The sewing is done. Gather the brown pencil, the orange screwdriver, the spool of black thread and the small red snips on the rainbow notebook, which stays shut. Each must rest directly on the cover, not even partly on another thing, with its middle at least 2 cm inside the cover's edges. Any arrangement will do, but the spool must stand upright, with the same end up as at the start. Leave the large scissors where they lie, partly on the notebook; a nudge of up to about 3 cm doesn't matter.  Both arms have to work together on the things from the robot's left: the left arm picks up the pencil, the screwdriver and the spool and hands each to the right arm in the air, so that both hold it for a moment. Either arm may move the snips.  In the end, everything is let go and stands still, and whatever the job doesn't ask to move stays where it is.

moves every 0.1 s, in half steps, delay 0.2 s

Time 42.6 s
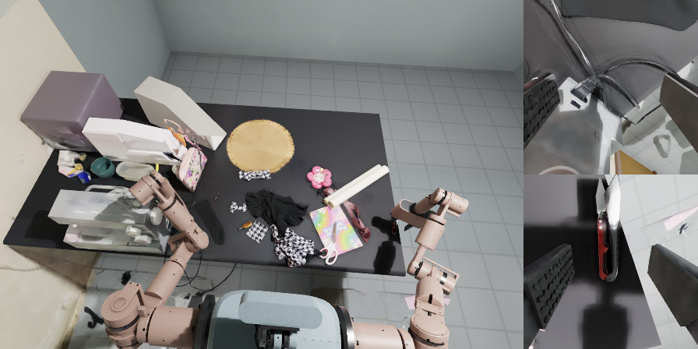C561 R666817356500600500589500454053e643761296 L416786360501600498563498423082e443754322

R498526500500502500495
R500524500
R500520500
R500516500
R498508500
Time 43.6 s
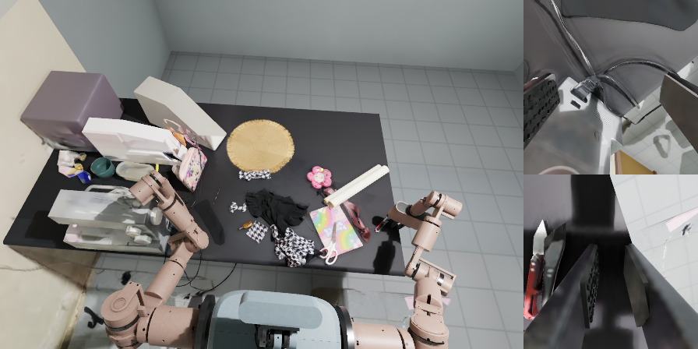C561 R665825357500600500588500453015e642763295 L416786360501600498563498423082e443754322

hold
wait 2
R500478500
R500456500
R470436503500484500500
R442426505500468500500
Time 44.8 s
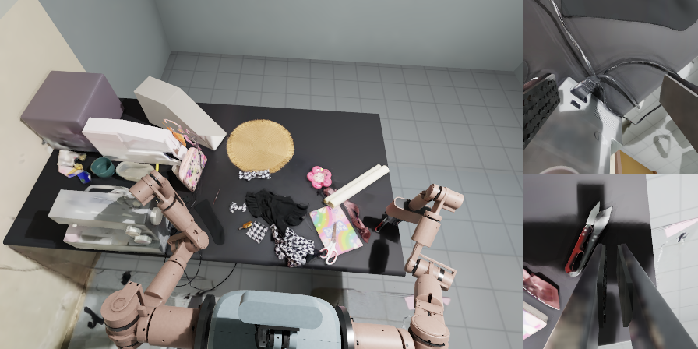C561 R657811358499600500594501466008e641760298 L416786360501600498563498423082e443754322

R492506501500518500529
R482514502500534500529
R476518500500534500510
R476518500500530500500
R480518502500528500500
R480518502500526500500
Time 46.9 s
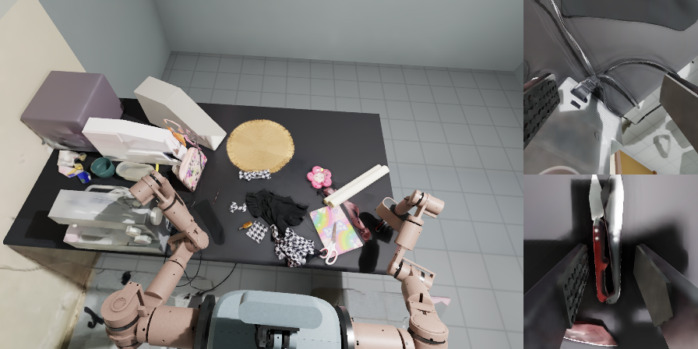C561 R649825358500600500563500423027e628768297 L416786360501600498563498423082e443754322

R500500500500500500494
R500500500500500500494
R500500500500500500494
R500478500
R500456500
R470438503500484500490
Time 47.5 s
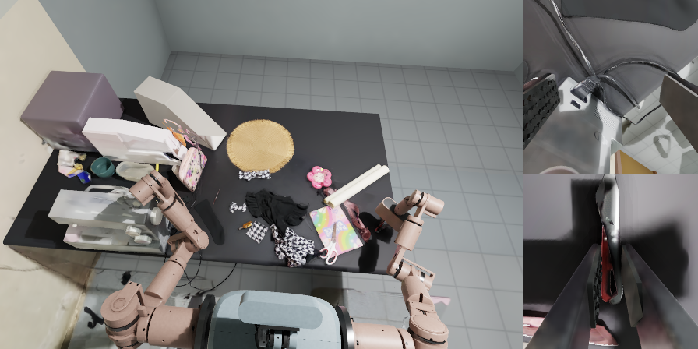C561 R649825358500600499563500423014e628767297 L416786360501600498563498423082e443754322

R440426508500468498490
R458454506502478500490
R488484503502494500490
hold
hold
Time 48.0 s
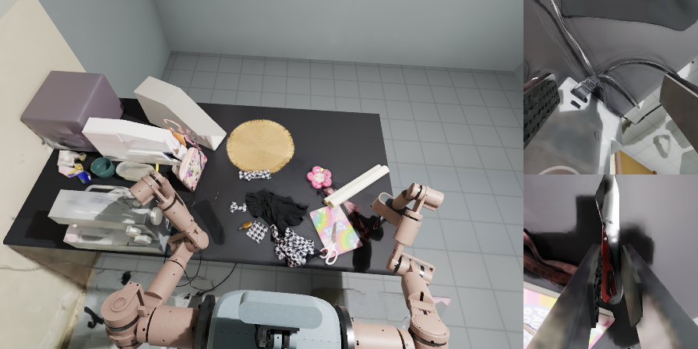C561 R641811359500600500574500432014e627764301 L416786360501600498563498423082e443754322

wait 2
L500500502500502500500e500500500
L505500506500510500500e500500500
L509500511502520502500e502502498
L515500515502530504500e504504496
L522500518502540504500e504504496
L526500524505548506500e504504496
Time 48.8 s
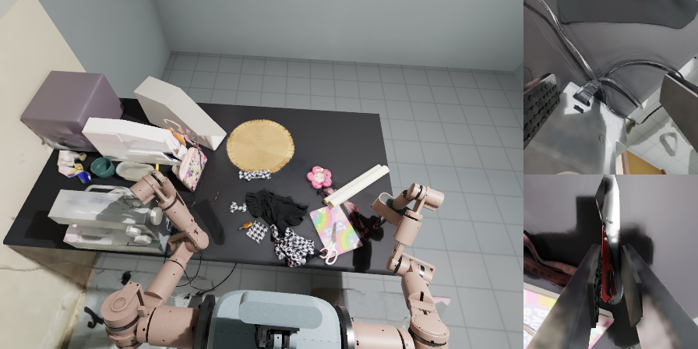C561 R641811359500600500573500432014e627764301 L418786361501600498556498417082e443754322

L533500525505556506500e504504496
L539502526503562506500e506504495
L543504526501568506500e506504495
L548506524501574508500e506506495
L554508523499578508500e505508493
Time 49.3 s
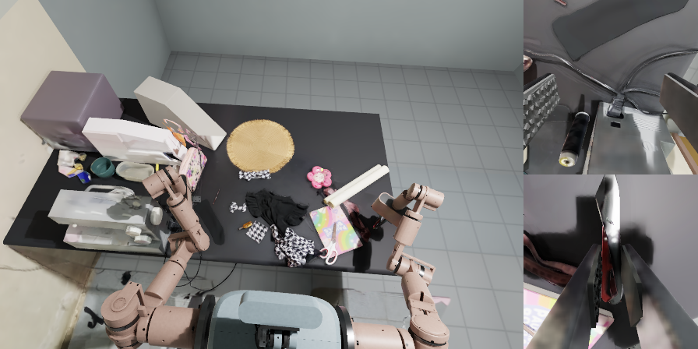C561 R641811359500600500573500432014e627764301 L425786367496600502509503400082e444755321

L558512519497582508500e505506493
L562516514497584508500e505508493
L565520510495584509500e505510491
L567524504493586507500e505508493
L566526498491586507500e505508491
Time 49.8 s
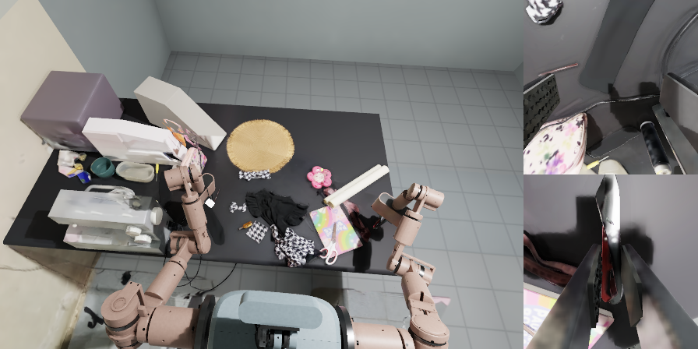C561 R641811359500600500573500432014e627764301 L440789372492600505438499421082e445757320

L564530494491586507500e503510492
L563532488489584507500e503510492
L561536482489582507500e503510492
L556538479486580505500e503510492
L552538473484576504500e503508494
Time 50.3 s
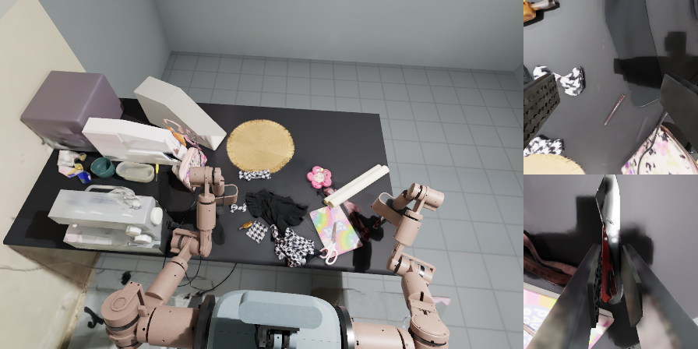C561 R641811359500600500573500432014e627764301 L457796371489599504401489491082e446759318

L548538471484570504500e501508494
L541536470486566503500e501508494
L535536469486562501500e501508494
L531534469486556501500e501506494
L525532471486548501500e502504496
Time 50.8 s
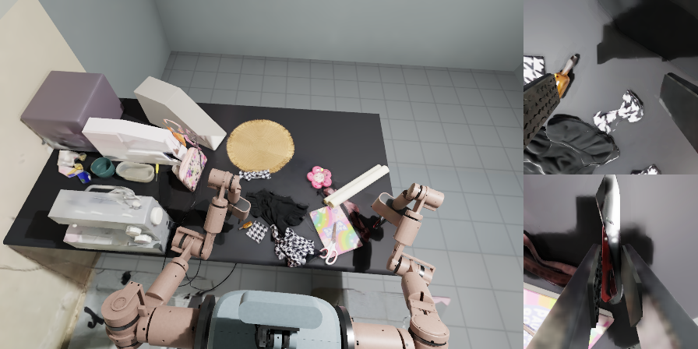C561 R641811359500600500573500432014e627764301 L470807363487599498421491560082e447761316

L522528474488542501500e502504498
L516522476490536501500e502504498
L512518481490528501500e502502498
L509514485492518501500e502502498
L505508491496510500500e500502498
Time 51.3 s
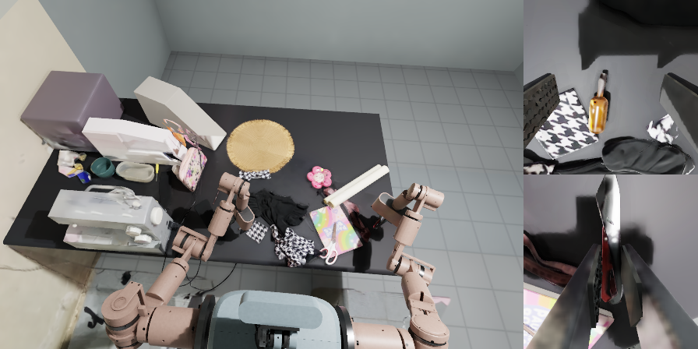C561 R641811359500600500573500432014e627764301 L474813357484599493446497584082e447762315

L502504498e498502498
hold
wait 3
R488500505500492500490e498498502
R457500514500468500490e492498505
R420500524502438500490e484496505
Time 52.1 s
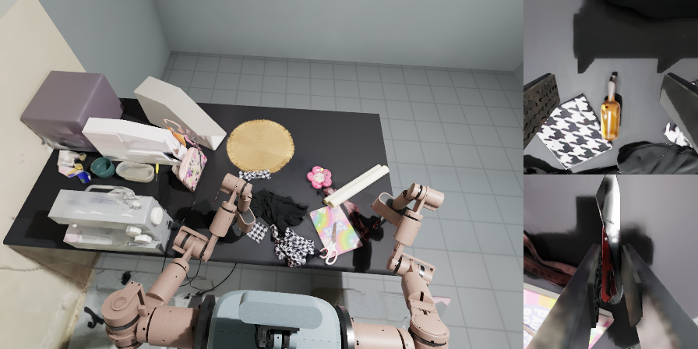C561 R641811358500600500574500433014e627764301 L475815355484598491452500588082e447762315

R388500527502418500490e481496508
R371502518502408500490e479494508
R370504506500406500490e479494508
R383506493498412498490e481494508
R409506489498430498490e486494505
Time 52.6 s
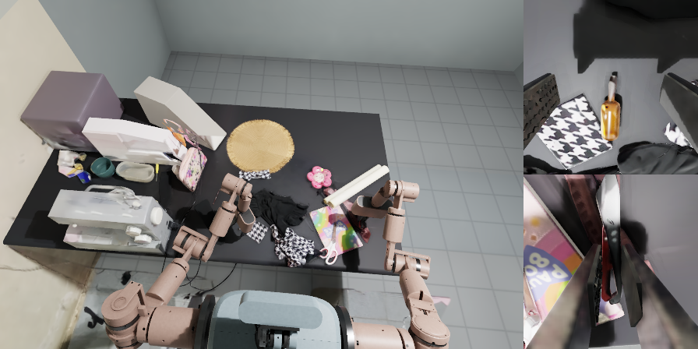C561 R614813362500600500600500500014e623764302 L475815355484598491452500588082e447762315

R443504489498458500490e492498503
R478502496500484500490e496500500
R494500499
R498500500
hold
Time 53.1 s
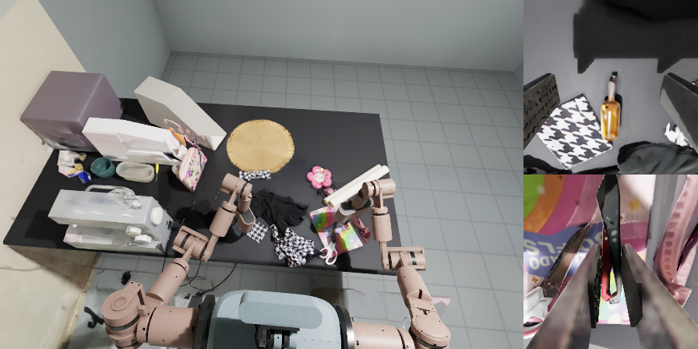C561 R601814360500600499594500534014e620763303 L475815355484598491452500588082e447762315

hold
R500510500 L500510500500502500460
R500520500 L500522502500504500460
R500524500 L500526502500504500461
R500524498 L500526500500504500474
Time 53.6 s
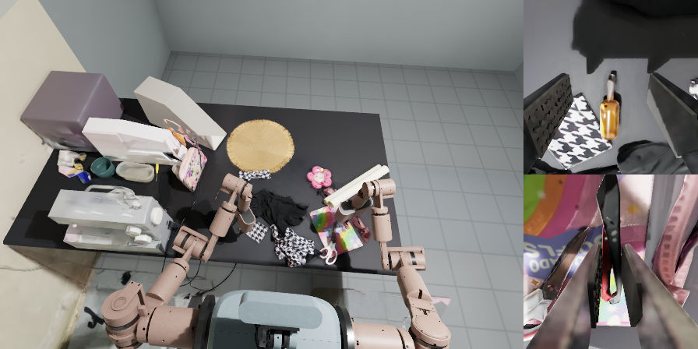C561 R601814361500600500594500534014e620763303 L476816356484598492453499588053e447763315

R500524498 L500526500500502500489
R500524500 L500528500e482508502
R500520500 L500522500e482506506
R500516498 L496516500
R500508498 L498506502
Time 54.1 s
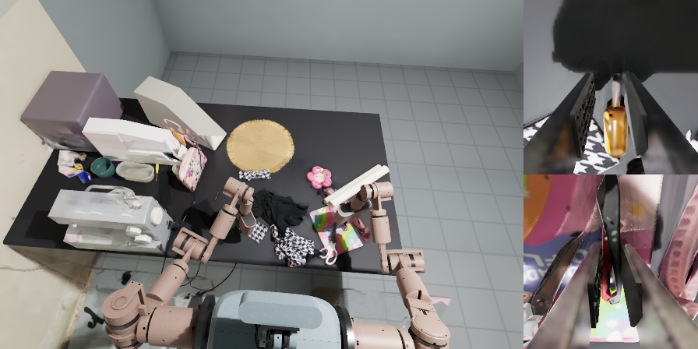C561 R601820361500600500594500534014e620765301 L477823355484598492456500590022e446765313

L498502500
R500500502500500500514 L500500500500500500478
R500500500500500500512 L500500500500500500478
R500500500500500500505 L500500500500500500492
L500500500500500500492
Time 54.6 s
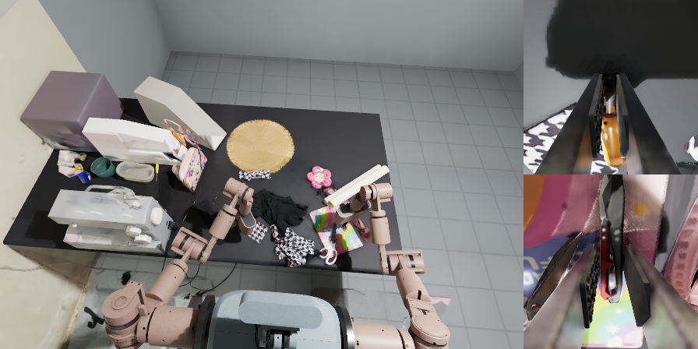C561 R601821361500600500594500534023e620766300 L476824355484598492456500590009e445765314

L500500500500500500492
hold
R500478500 L500478500
R500456500 L500456500
R476434504493508513522 L522434502495488492492
R455420508488518523522 L546422502488474483492
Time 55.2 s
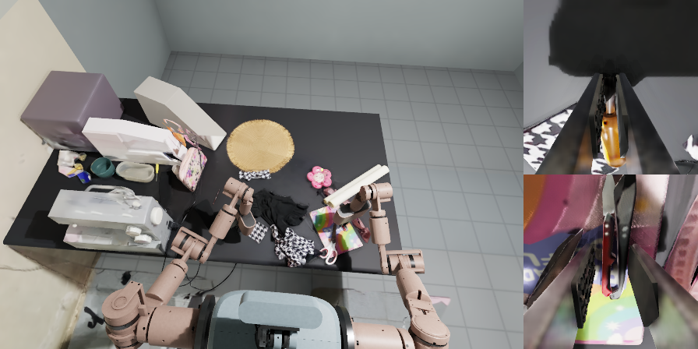C561 R601818360501600499594500535026e619763302 L476820355483598492456500590008e446762315

R427418513487522527508 L573420505486470481492
R409422515485520528500 L591422505486472481492e534422537
R441454510492510517500 L560452502493486489492e518450524
R480484504499502506500 L516482502
hold
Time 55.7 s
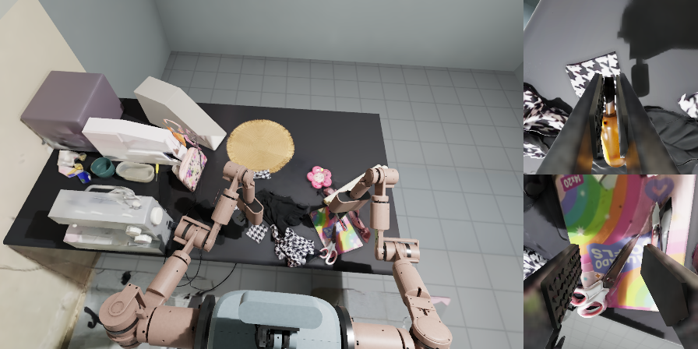C561 R586801363481598490596521519047e613755311 L490804356499598481438514577008e451751322

hold
hold
L516500500497492494492e502498500
L556500501492472481492e506498497
L599494501483450465492e511496493
L627484500472438456492e515496491
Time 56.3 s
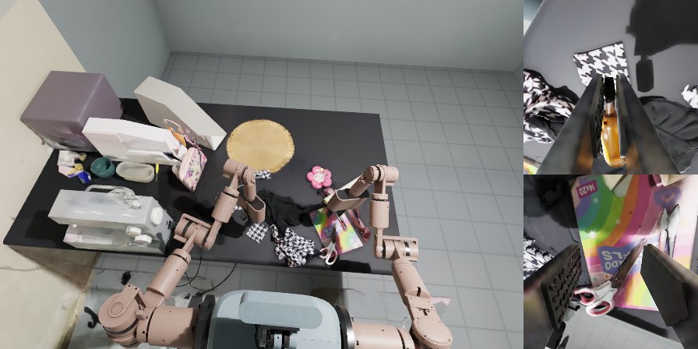C561 R585800363479597491596522519047e612753312 L496803357507598479432520570008e452749322

L631474502464434455492e513494491
L611468504464444463492e509496493
L571474503476466476492e506496495
L530488501491486489492e504500498
L508498499
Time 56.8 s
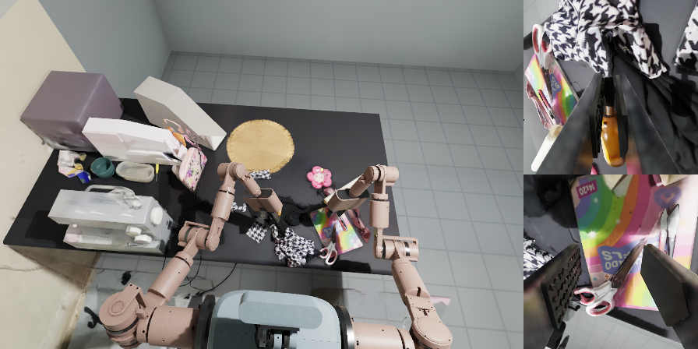C561 R585800363479597491596522519047e612753312 L523797358550581470420557521008e454748321

hold
hold
hold
R479496510499506506500e486494505
R425486533496520520500e451482515
R358474550489532535500e412466524
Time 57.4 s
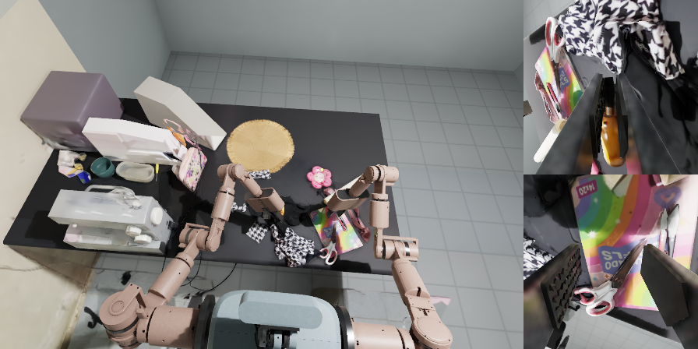C561 R584800363479597490596523518047e610752312 L524797358551580470421558519008e455748320

R301464545480534546500e386452525
R279458523474528549500e381444519
R295456499474520541500e398448510
R358466487480510526500e434464502
R437482492493502511500e472484501
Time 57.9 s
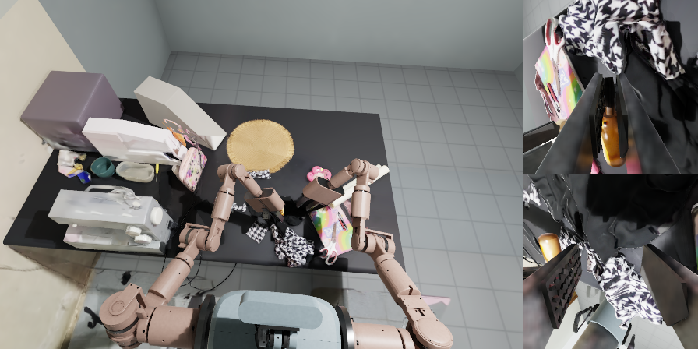C561 R544794371446583485584553486047e590744316 L524797358551580470421558519008e455748320

R486496499
hold
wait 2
R486514497e494504497
R461544492e481516488
R453548490e479516486
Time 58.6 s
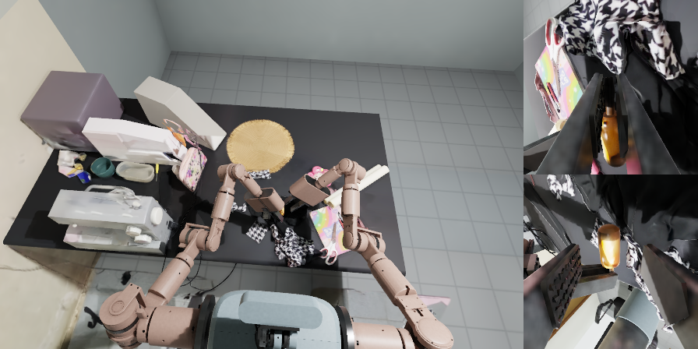C561 R531791370439577483579558481047e582741316 L524797358551580470421558519008e455748320

R473528489e487510491
R493508495
hold
hold
hold
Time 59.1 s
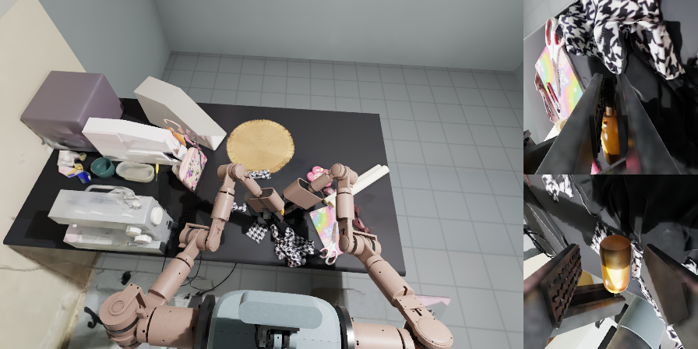C561 R525797369438577483579559481047e580743314 L524797358551580470421558519008e455748320

hold
R500500500500500500465
R500500502500500500465
R500500500500500500484
R498498500500500500490
R498500500500500500490
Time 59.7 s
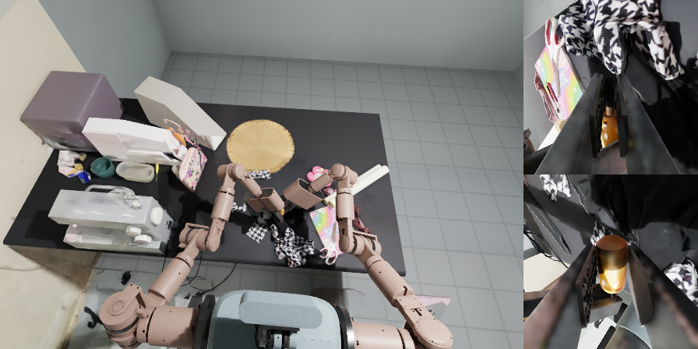C561 R525798369439577483579558481023e580743314 L524797357551580470421558519008e455748320

R500500500500500500490
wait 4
L500500500500502500522
L500500500500502500522
L498500500500500502511
hold
hold
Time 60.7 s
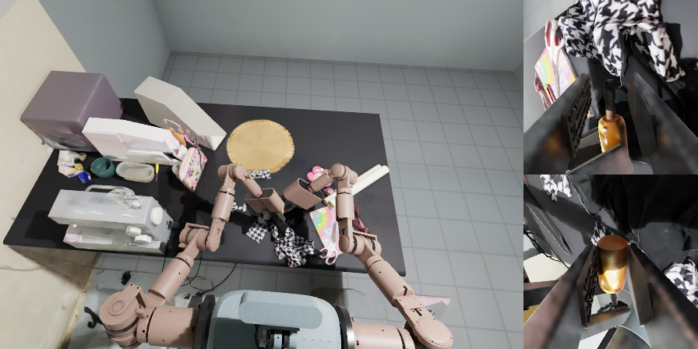C561 R525798369439577483579558481022e580743314 L524798357551580469421558519029e455748320

hold
L483474510
L468448519
L441434536513498509488
L418432548524496520488
L449460531517496514494
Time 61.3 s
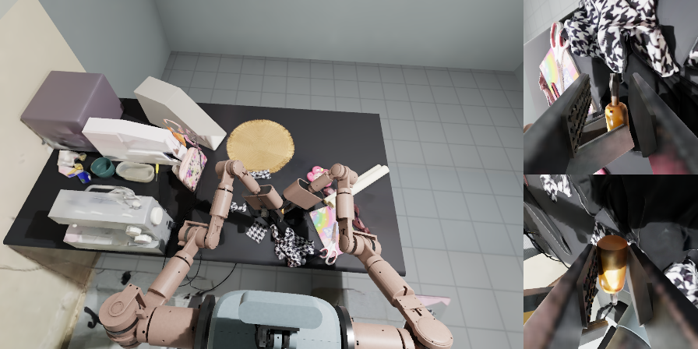C561 R525798369439577483579558481022e580743314 L521790359551581470420557521026e454746322

L485486509506498503500e489498509
Le490502505
hold
hold
hold
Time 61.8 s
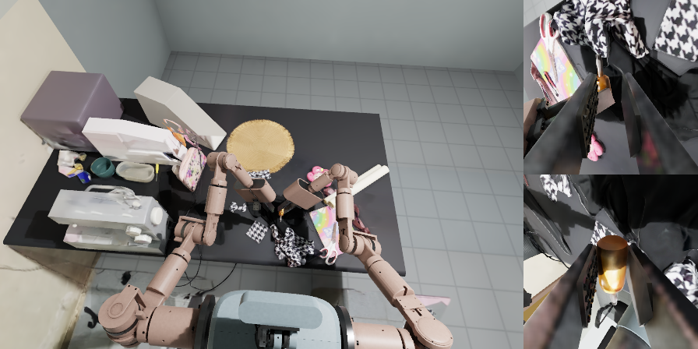C561 R525798369439577483579558481022e580743314 L513782364546586479417550524018e451744325

hold
hold
L493508511504500502500e498502500
L472530539514498503500e493518493
L437558572527494506500e486538483
L396582594535492513500e479558474
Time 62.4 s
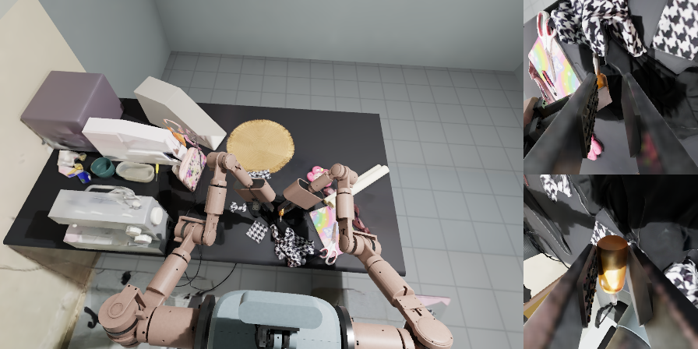C561 R525798369439577483579558481022e580743314 L510785367544588483416547527018e450747323

L355596602540490522500e477566466
L320600591539488530500e474570458
L296596570531488535500e474568454
L297582541524488538500e476558458
L327562516515490535500e480546464
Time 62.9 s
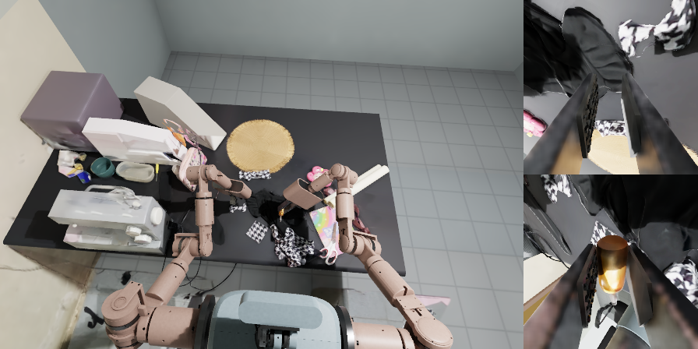C561 R525798369439577483579558481022e580743314 L477805390528595515408522534018e446759317

L388538503508494521500e488528475
L456514498503498508500e495512490
L492504499
hold
hold
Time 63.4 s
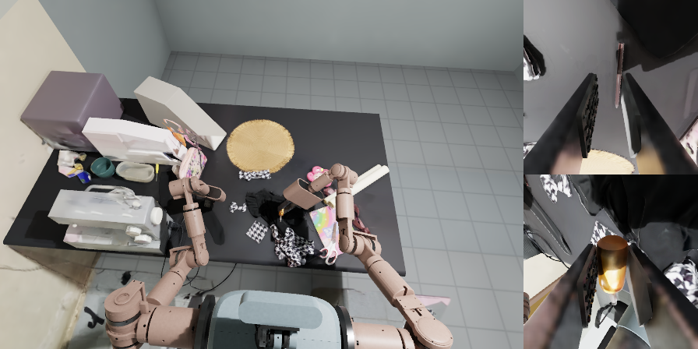C561 R525798369439577483579558481022e580743314 L446816394508596526404500529018e442768311

hold
R510504503498504496490e502500502
R543514510491518489490e504504500
R586528518484538477490e506514497
R624538518477554468490e509520493
R653546508470566463490e511522493
R670546494466574461490e513524493
